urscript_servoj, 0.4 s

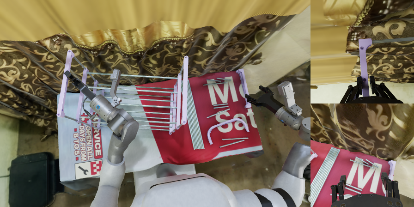R joints -25 28 46 -110 6 36 63, 369 -437 301, 77 29 -56, 37 -93 1, 72. L joints -10 7 20 -119 130 48 -60, 490 313 490, 77 64 1, 0 1 -100, 17. Camera 197 44 1136, 22 -3 -98, -15 -99 0
servoj([-0.4449, 0.4867, 0.8015, -1.9151, 0.1064, 0.6284, 1.0983]) # right
rq_move(0) # right
servoj([-0.1747, 0.1141, 0.3539, -2.0791, 2.2760, 0.8396, -1.0541]) # left
rq_move(197) # left

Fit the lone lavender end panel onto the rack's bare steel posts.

servoj([-0.1759, 0.1152, 0.3556, -2.0751, 2.2742, 0.8433, -1.0521]) # left
rq_move(127) # left
